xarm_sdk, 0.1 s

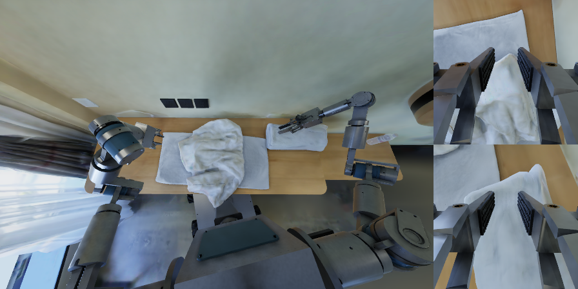R 475 -455 127, 10 49 -87, 84 -50 -19, 31. L 513 257 267, 26 5 -97, 87 -45 21, 31. Camera 246 20 874, 28 -6 -96, -21 -98 0
right.set_servo_cartesian([475.0, -455.2, 127.3, -167.6, -27.6, 53.5])
right.set_gripper_position(280)
left.set_servo_cartesian([512.9, 257.4, 266.6, 167.8, -9.0, 64.6])
left.set_gripper_position(280)

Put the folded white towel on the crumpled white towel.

right.set_servo_cartesian([475.4, -454.6, 125.2, -167.4, -27.6, 53.6])
right.set_gripper_position(276)
left.set_servo_cartesian([512.9, 257.4, 266.5, 167.9, -8.9, 64.6])
left.set_gripper_position(273)
